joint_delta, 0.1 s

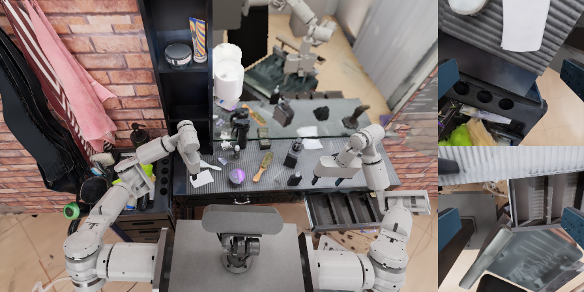R joints -39 52 68 -99 59 131 31, 405 -422 120, -1 0 -100, 0 -100 0, 94. L joints -148 -93 152 -84 -51 113 -12, 452 186 110, 0 3 -100, -86 -51 -2, 94. Camera -128 48 1168, 56 1 -83, 3 -100 2

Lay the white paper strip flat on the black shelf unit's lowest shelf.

L486442554549528458508500
